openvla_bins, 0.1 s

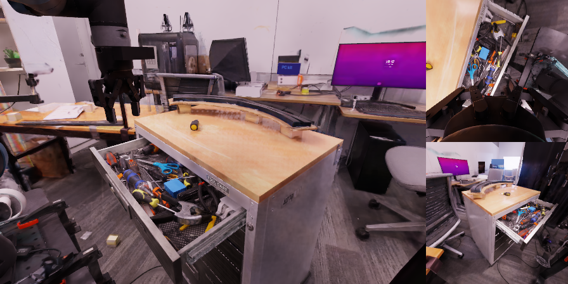R -224 -70 531, 0 92 39, -46 35 -82, 65. Camera 295, -1 -91 -41

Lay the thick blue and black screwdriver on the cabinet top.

127 144 143 126 139 134 131
